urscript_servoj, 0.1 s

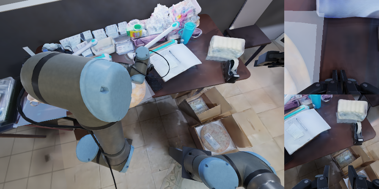R joints -72 -54 -110 -78 82 15, 374 -342 435, 50 0 -86, 1 -100 1, 38. L joints -95 -115 -117 -25 91 -44, 569 100 18, 26 1 -96, 60 -78 16, 10. Camera 81 -6 749, 38 14 -92, 17 -98 -8
servoj([-1.2654, -0.9359, -1.9253, -1.3648, 1.4377, 0.2549]) # right
rq_move(145) # right
servoj([-1.6590, -2.0003, -2.0371, -0.4410, 1.5944, -0.7660]) # left
rq_move(227) # left

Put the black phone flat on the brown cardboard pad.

servoj([-1.6625, -1.9968, -2.0412, -0.4393, 1.5956, -0.7694]) # left
rq_move(228) # left
